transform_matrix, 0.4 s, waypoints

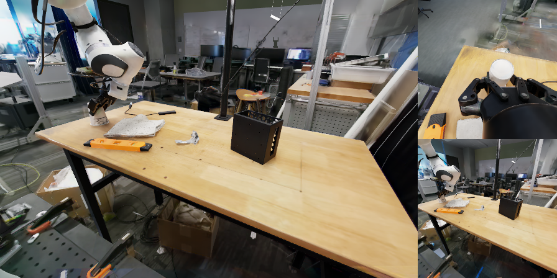R 515 423 61, -18 66 -73, 96 27 0, 59. Camera 68 -374 322, 79 42 -44, 48 -88 3
matrix: -0.195 0.963 -0.185 0.515 0.704 0.269 0.657 0.423 0.683 -0.002 -0.731 0.061; gripper: 0.059

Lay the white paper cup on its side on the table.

matrix: -0.256 0.965 -0.050 0.497 0.950 0.261 0.171 0.265 0.178 -0.003 -0.984 0.112
